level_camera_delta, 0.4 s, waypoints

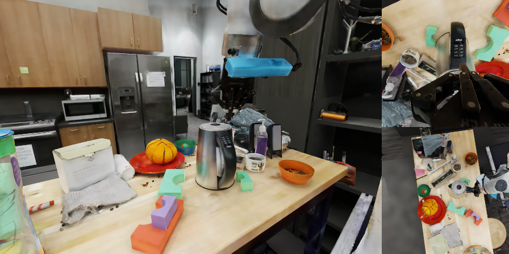R 110 96 492, -6 96 28, -98 -1 -18, 0. Camera 370, -1 25 97, 100 2 0

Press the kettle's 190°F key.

R513523490502496500501
